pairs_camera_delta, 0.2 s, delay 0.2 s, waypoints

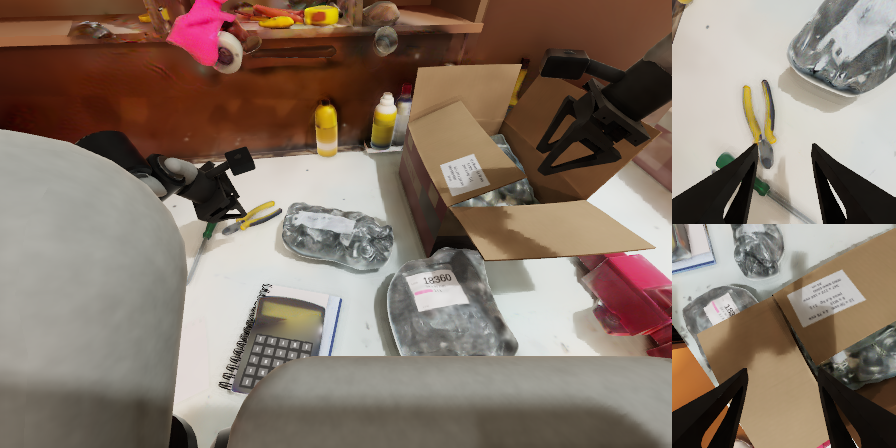R 313 -101 406, -38 50 78, 42 -66 62, 61. L -210 -40 585, 36 26 90, 46 79 -41, 47. Base. Camera 517, 0 -70 -72

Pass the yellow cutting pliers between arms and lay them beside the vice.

R: position x=+0 y=-1 z=+0 rotation rx=+0.6 ry=+0.1 rz=-0.4 grip=+1 | L: position x=-48 y=-3 z=+14 rotation rx=-10.3 ry=-5.8 rz=-6.2 grip=+1 | base forward=+0 left=+0 turn_left=+0.0
